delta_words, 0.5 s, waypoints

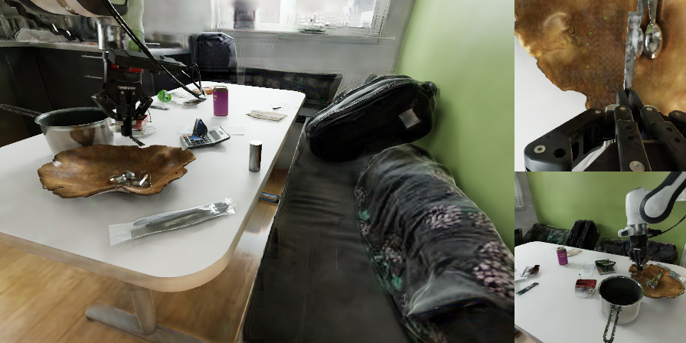R -302 226 576, -6 98 -16, -65 -16 -75, 7. Camera 331, 3 49 87, 100 -6 0

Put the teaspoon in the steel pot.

R left 106 up 87 away 47 tipaway 23 cw 2 tipleft 15 close 7
